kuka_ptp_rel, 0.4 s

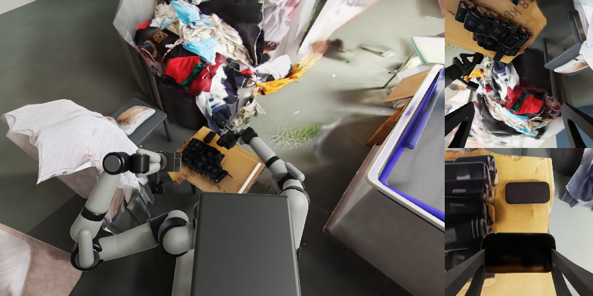R joints -35 11 -39 -78 9 47 -34, 576 43 95, 31 53 -79, 87 -50 0, 64. L joints 52 83 117 -136 26 -66 -91, 272 246 371, 56 -2 -83, 0 100 -3, 89. Camera -198 22 1186, 55 2 -83, 6 -100 2

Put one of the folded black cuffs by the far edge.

R: PTP_REL {A1 -0.38, A2 -5.06, A3 1.99, A4 9.97, A5 -4.35, A6 -5.62, A7 -1.79}
R: GRIP(23.4)
L: GRIP(89.3)
